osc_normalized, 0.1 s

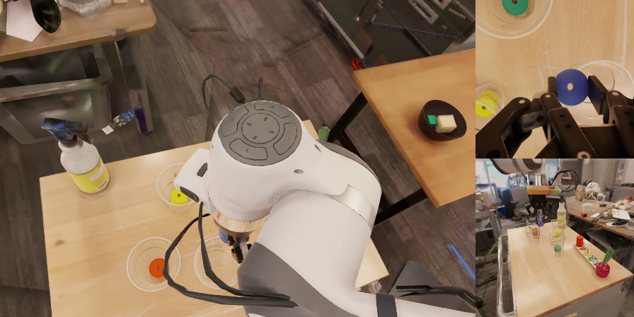R 583 109 147, -5 -6 -100, -87 50 1, 36. Camera 545 269 704, 21 -43 -87, -70 -69 17

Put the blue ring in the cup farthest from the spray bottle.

[-0.008, 0.036, -0.001, 0.010, -0.006, 0.003, 1.00]
